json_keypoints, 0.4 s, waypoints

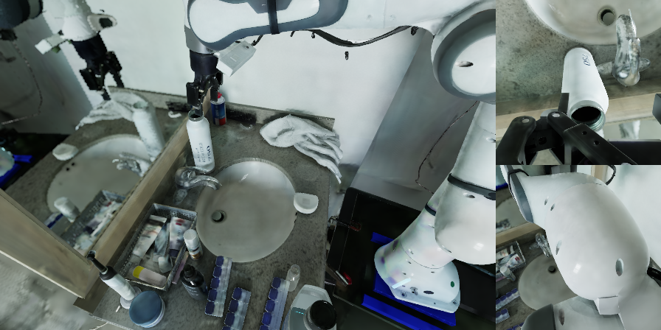R 660 -35 301, 9 4 -100, -3 100 3, 79. Camera 293 451 700, 30 -61 -73, -90 -44 0
{"arm": {"points": [649.6, -39.6, 420.9, 661.6, -85.0, 299.8, 658.7, 14.4, 303.1]}}

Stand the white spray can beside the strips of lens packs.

{"arm": {"points": [660.1, -52.0, 423.2, 666.8, -101.8, 303.3, 664.6, -1.7, 303.4]}}
